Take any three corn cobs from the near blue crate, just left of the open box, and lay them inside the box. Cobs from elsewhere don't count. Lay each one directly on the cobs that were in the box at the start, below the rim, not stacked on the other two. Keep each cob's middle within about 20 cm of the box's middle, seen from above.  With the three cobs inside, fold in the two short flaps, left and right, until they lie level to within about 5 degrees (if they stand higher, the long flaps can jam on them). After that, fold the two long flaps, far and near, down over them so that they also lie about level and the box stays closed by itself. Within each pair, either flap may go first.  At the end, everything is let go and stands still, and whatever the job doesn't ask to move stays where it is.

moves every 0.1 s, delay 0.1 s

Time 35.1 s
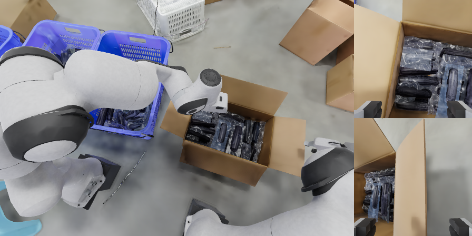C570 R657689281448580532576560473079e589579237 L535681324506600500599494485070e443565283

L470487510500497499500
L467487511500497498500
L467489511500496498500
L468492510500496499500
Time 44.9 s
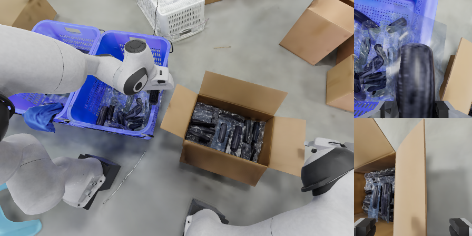C570 R657689281448580532576560473079e589579237 L481675345507600497600493498041e419551277

L533503490501503501500
L533504490500503500500
L533505490500503501500
L533506490500503501500
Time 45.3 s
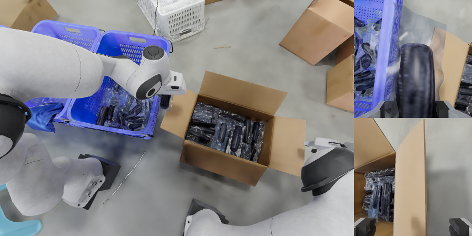C570 R657689281448580532576560473079e589579237 L494676340506600498600494493041e425553278

L534507490500503501500
L534508489500503500500
L533510490500503501500
L533510490501503501500
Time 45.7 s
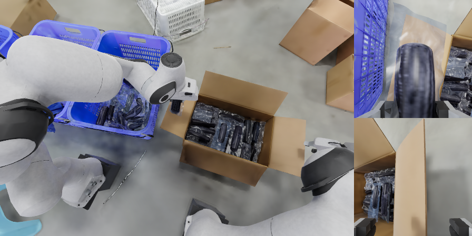C570 R657689281448580532576560473079e589579237 L506679336505600498599495489041e431556279

L533511489501503501500
L532511489500503500500
L531513489500503501500
L531514489500502501500
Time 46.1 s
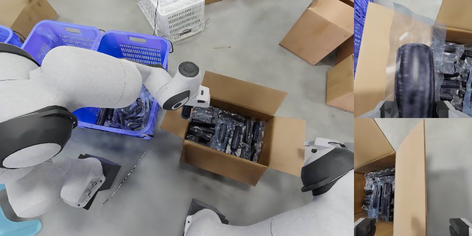C570 R657689281448580532576560473079e589579237 L519684330504600499599496483041e439561280

L532515488500503501500
L531516488500503500500
L529517489500503501500
L528518489501503501500
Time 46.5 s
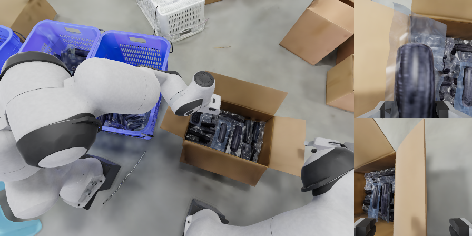C570 R657689281448580532576560473079e589579237 L531690325503600499598497479041e448568281

L527520488500503501500
L526522488500503501500
L524525490500503501500
L523526490501503500500
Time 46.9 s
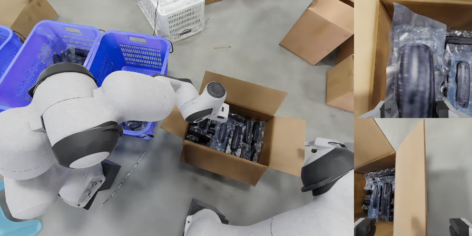C570 R657689281448580532576560473079e589579237 L541699320501600499597499474041e456577281

L520528490500503500500
L518530492500503500500
L515532494500503501500
L514533495
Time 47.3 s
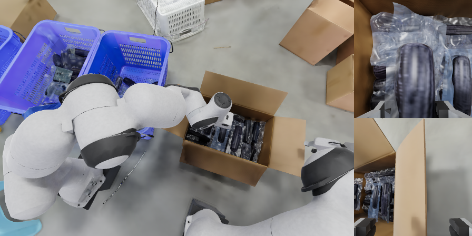C570 R657689281448580532576560473079e589579237 L548711316500600499595500469041e463587282

L510532495
L508531497
L505524499
L504517500
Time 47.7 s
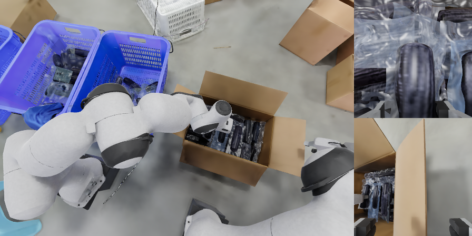C570 R657689281448580532576560473079e589579237 L551724314499600500595500468041e467597282

L503511499
L501513500
L501512500
L501511500
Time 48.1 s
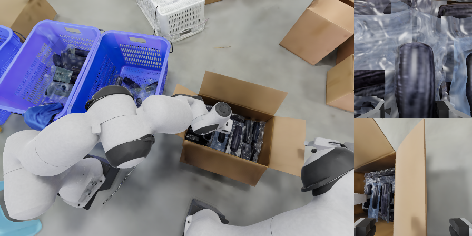C570 R657689281448580532576560473079e589579237 L552727314500600500595500468042e468600282

L500509501500501499514
L500508501500501499513
L500506501500500500510
L502501500
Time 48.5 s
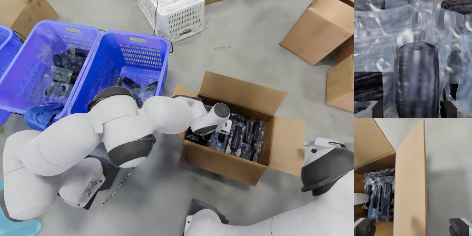C570 R657689281448580532576560473079e589579237 L552729314500600500595500468055e469602283

L502500499
hold
L499502500
hold
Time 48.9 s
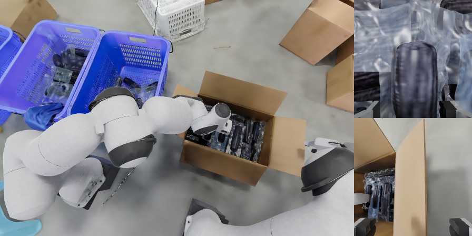C570 R657689281448580532576560473079e589579237 L552729314500600500595500468054e469602283

L500488500
L500477500
L499462499
L498457499
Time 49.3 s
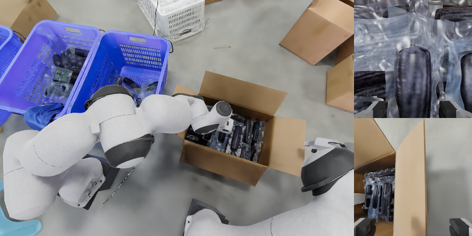C570 R657689281448580532576560473079e589579237 L553723314500600500595500468054e468599282

L497475499
L497494499
L498507499
L500503500
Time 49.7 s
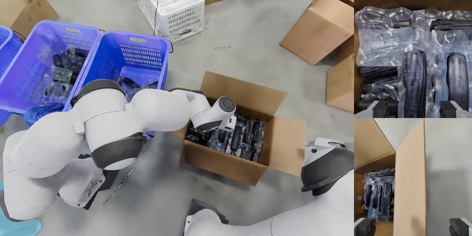C570 R657689281448580532576560473079e589579237 L552714314500600500595500468054e465591281

L501498501
hold
hold
hold
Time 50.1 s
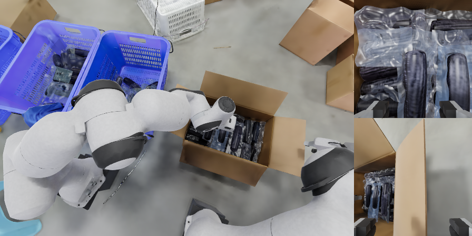C570 R657689281448580532576560473079e589579237 L552714314500600500595500468054e465591281

hold
R495507504 L498486498504494496524
R491515507500499501500 L495471496509489491524
R492514507 L493474494507493493513
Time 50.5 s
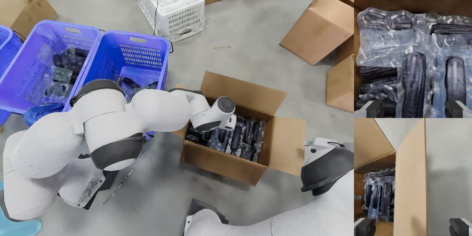C570 R656690281448579532575560473079e589579238 L553711314504600503596497474072e464589280

R494513506 L487479490506492495500
R493511507 L486481493508488492500
R493511506 L487481492508492493500
R493503505 L484481485507492494500
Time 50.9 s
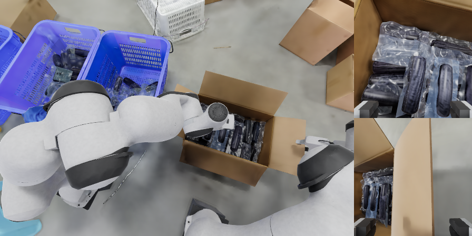C570 R653696284447579531575561474079e589581239 L548701311513598515598489486077e460578271

R493491503 L484481490508489493500
R493491502 L485484491507492494500
R489485503 L482483485507492494500
R487478504499500498500 L480482488509488491500
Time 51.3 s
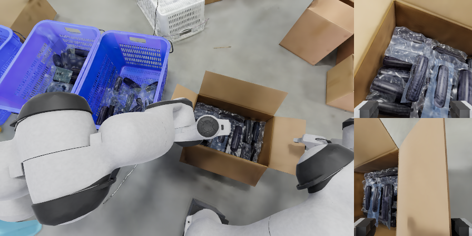C570 R650694286447579532575561474079e587578239 L543694306519595526598481497077e456571259

R480471506498500495500 L476482484510489491500
R476473507497501493500 L479486482507491493500
R474478507497501493500 L484489491507491494500
R483486504498500496500 L489492497505495496500
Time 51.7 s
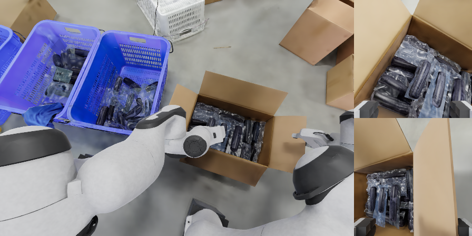C570 R642683289453583530579554472079e578568237 L535687300524589539595470509077e452568242

R482488504498500496500 L483492490506493495500
R478489506497501495500 L476488487508488491500
R466487510496501493500 L468487483511487490500
R464489511495500492500 L466492481511488490500
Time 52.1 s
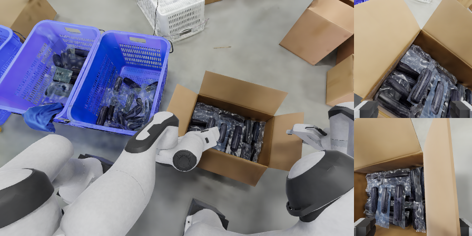C570 R633678292459587527582548469079e570561234 L527683296526582551590459519077e447570225

R468496508495500492500 L466495493511487490500
R468499507496500493500 L465495497510487490500
R467503508497500493500 L464499500510487490500
R467506508496500493500 L465501503510488490500
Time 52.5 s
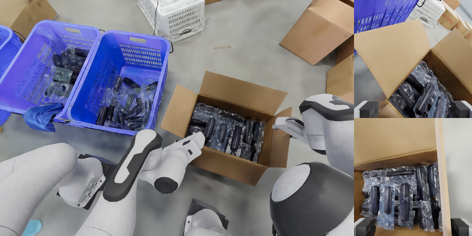C570 R619676297469593522587537467079e560555230 L513682292526569567578444528077e437582200

R469511508496501493500 L465505510510488490500
R470512509496501493500 L467507512509487490500
R472516508496500493500 L470509515510487491500
R473518507496500493500 L472510516510488491500
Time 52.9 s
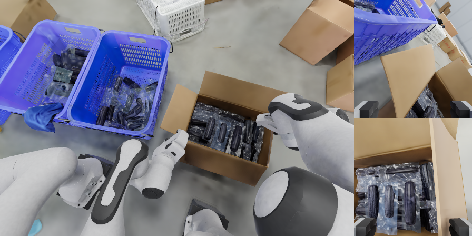C570 R606680301479596517590526465079e554554231 L499685296520555581563430532077e430598186

R477523506496501493500 L480509515508490492500
R479526506496500493500 L486508516506492493500
R482529505496500493500 L496503509503495496500
R484530505497501493500 L500501503
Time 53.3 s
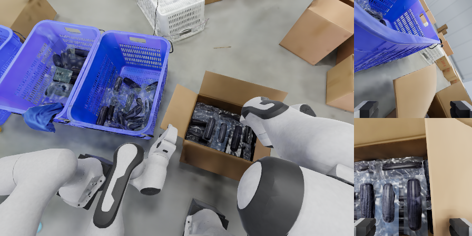C570 R596690304488599511592515463079e551557237 L491688303514544589551420532077e427613180

R488532503498500496500 L501499498
R490533503498500498500 L500498499
R496526502 L500498500
R499520502 L500498500
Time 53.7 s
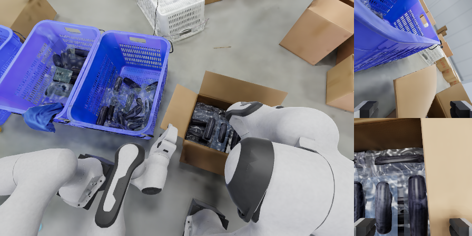C570 R591703304494600507592509462079e550563246 L491689303513544589551420532077e427615180

R500511501
R501508501
R500504502
R500502502
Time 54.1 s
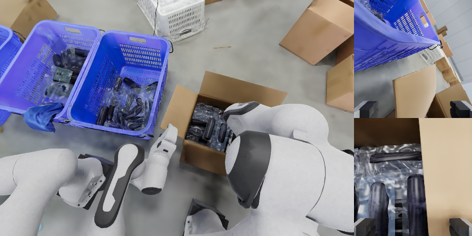C570 R591708305494600507592508462079e552566249 L491689303513544589551420532077e427615180

R500491501
R500484500
R500481499
R499486499
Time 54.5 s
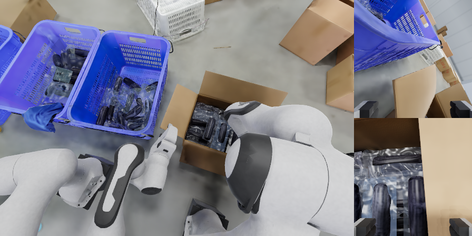C570 R591704305494599508592509462079e551564248 L491688303513544589551420532077e427615180

R500491499
R499491499
R500491499
R500492499
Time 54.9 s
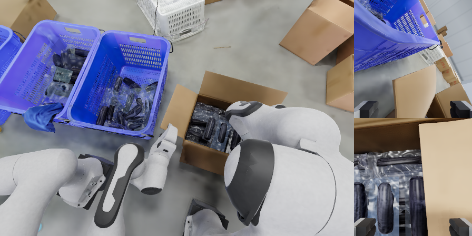C570 R591700305494599508592509462079e549561244 L491688303513544589551420532077e427615180

R500493500
R499492499
R499495499
R500498499
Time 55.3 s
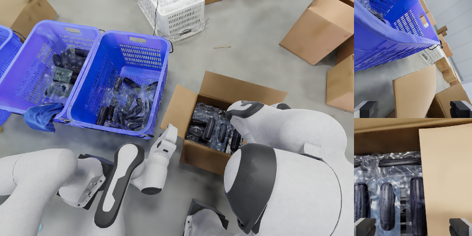C570 R591697305494599508592509462079e549560243 L491688303513544589551420532077e427615180

hold
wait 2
R504487494 L501502507
R507473488 L502505514
R507468486 L503507517
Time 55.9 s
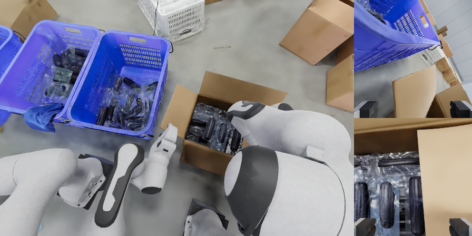C570 R592694304494600507592508462079e549558240 L491689304513544589551420532077e429615181

R509477481 L505509519
R514487477 L505509519
R518489472504499504500 L505510522
R519488472508497509500 L506510524
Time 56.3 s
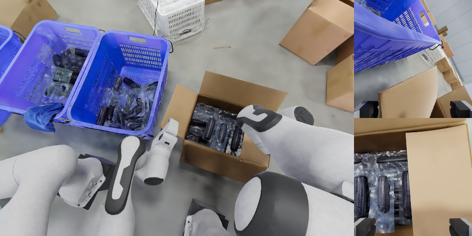C570 R597685296493599508592509462079e549552230 L493691312513544589550420532077e438617185

R521493473510497512500 L508501516
R521497476510497512500 L509492507
R519502478511497513500 L512480497500502500500
R519505476511497513500 L513474494
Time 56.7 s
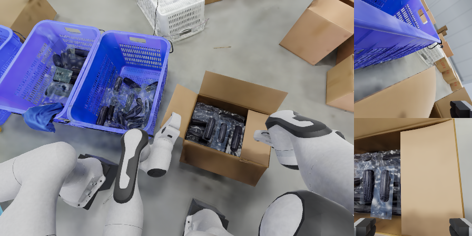C570 R606683283474594522590532469079e555551223 L497689318514544589551420532077e444616190

R516510478510498510500 L518472493498502500500
R511510483508498508500 L522474493497502500500
R507510486507498508500 L525476494497502500500
R509514481509498510500 L528482495491501502500
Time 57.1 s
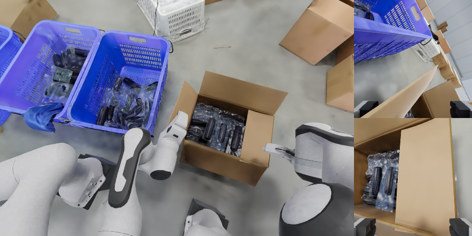C570 R611686274462587531586546476079e561553224 L504679315517547587551420533077e443606191

R511518476511497511500 L532488494484500503500
R509521474511497512500 L536493497481499503500
R507520477511497512500 L537497500483500503500
R505520477511498512500 L536504498485501503500
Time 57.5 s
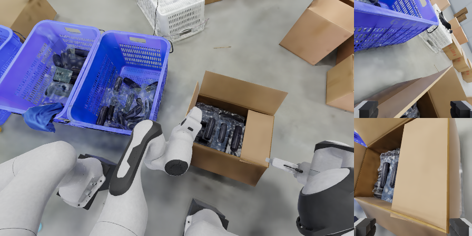C570 R614694264447574541577562487079e572559227 L517674313515565575553431549077e445587203

R505522476511498512500 L536508495483501502500
R504522476511497512500 L536508499483502502500
R503522478511497512500 L537510502483502501500
R502522477511497511500 L535517498484502501500
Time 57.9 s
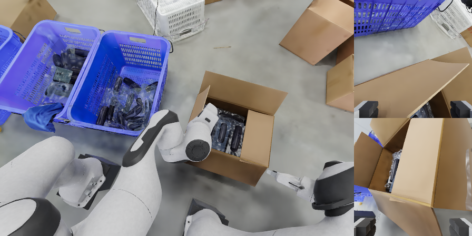C570 R615703253434557549565576500079e587571229 L531676311514581556557447563077e451576221

R502522476511498511500 L533521495484503501500
R502523477511497512500 L529525494484503500500
R501523477511497512500 L525527495484503500500
R499524479511497512500 L521531496484503500500
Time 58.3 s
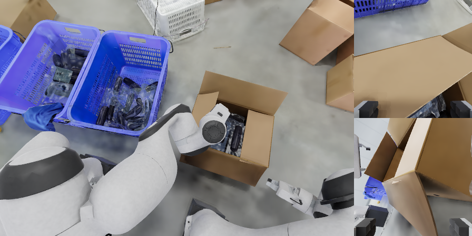C570 R614713242424536554550585514079e601587226 L543684309514592536560463571077e457574239

R497524479511497512500 L519533495485503499500
R497516488508498508500 L516535497487502500500
R498508497504499504500 L512536497488501502500
R499498503 L509529498492500502500
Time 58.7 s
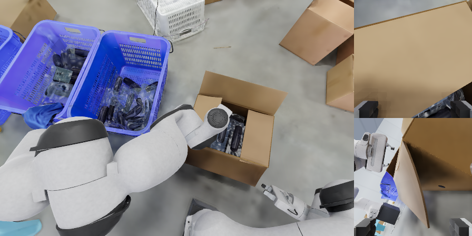C570 R612721235418518555537589526079e611603221 L550697308514598515562479575077e463579252

R500498503 L506522499497500501500
L503514498
L502511498
L501506500
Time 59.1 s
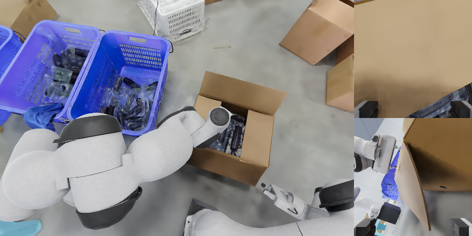C570 R612721235418517554536589527079e611603221 L551705307512599510563484576077e466585255

L501503501
L501493500
L501486500
L499483500
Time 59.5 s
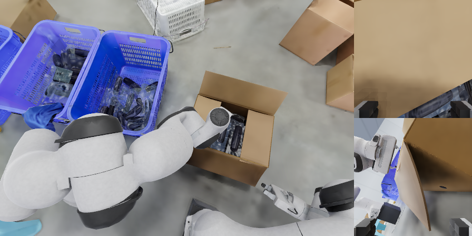C570 R612721236418517554537589527079e611603221 L552704307513599510563484576077e466584255

L498487500
L498492500
L499494500
L499494500
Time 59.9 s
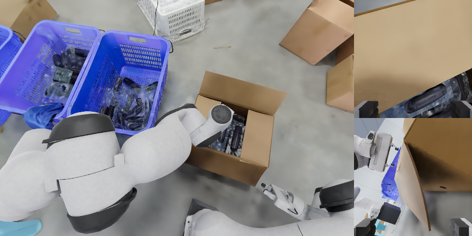C570 R612721236418517554537589527079e611603221 L552699307513599510563484576077e464581255

L499494500
L499494500
L499494500
L499497500
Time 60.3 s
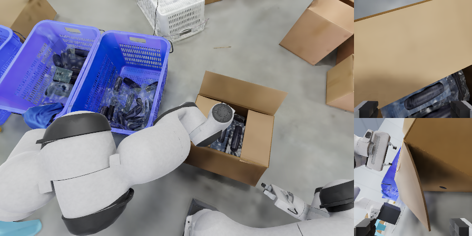C570 R612721236418517554537589527079e611603221 L552695307513599510563484576077e463579255

hold
hold
hold
hold
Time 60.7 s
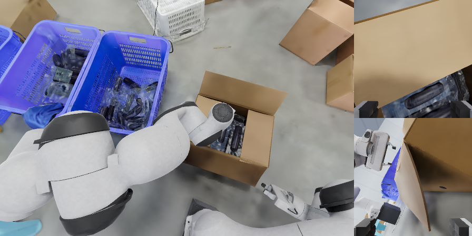C570 R612721236418517554537589527079e611603221 L552695307512599510563484576077e463579254

hold
R493500504 L500487507499499500500
R487501508 L501473513499497500500
R484501508 L500468515498497500500
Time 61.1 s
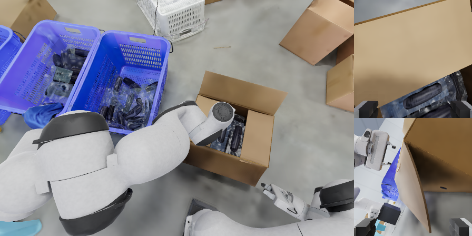C570 R611721237418517555537589527079e611602221 L552692309513599511562484577077e462578255

R486501507 L500475519497497500500
R488501506 L500483524497496500500
R487501506 L501481530497496500500
R490501505 L502484520498497500500
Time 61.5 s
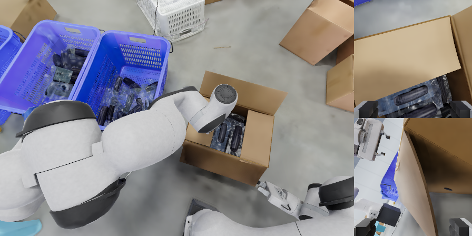C570 R605722240418517555536589527079e609600223 L552681320512599508556486581077e459574259

R493498502 L501485518498497500500
R494495499 L500485522497496500500
R492494498 L500480530497496500500
R493496498 L500484522497497500500
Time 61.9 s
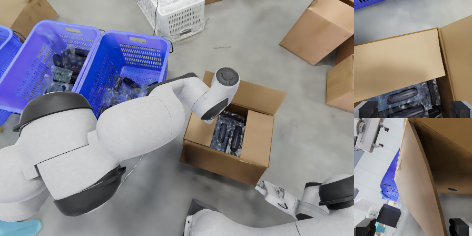C570 R602720240418517555537589527079e609599224 L552675328512599506552488584077e458574263

R494490493 L501490519497497500500
R493484487 L501492524497496500500
R493473483499499499500 L500494532497497500500
R493468483499498498500 L500497527497498500500
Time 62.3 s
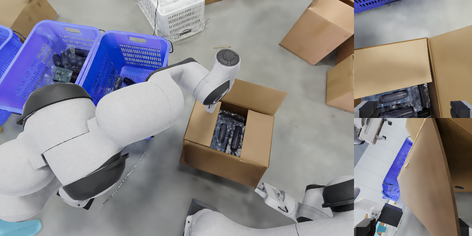C570 R600716237418518555537589527079e607593223 L552670339512599504547491588077e459575268

R493468485498498498500 L503501519498497499500
R494467491498498498500 L503502519498497499500
R495466495498497499500 L501501521498498499500
R497464498498497499500 L501501521497498499500
